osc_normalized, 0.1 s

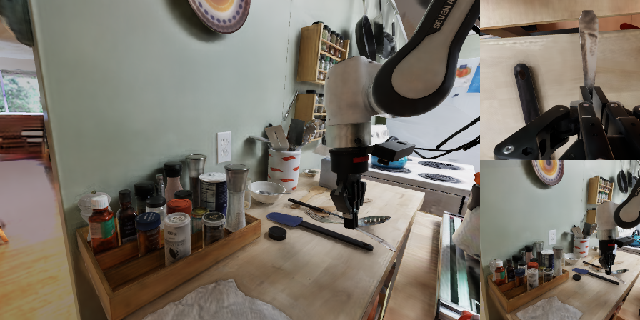R 240 189 98, -18 2 -98, 10 99 0, 9. Camera 126 686 331, 66 -72 -22, -73 -68 4

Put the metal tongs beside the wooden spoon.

[0.000, 0.000, 0.000, 0.000, 0.000, 0.000, 1.00]
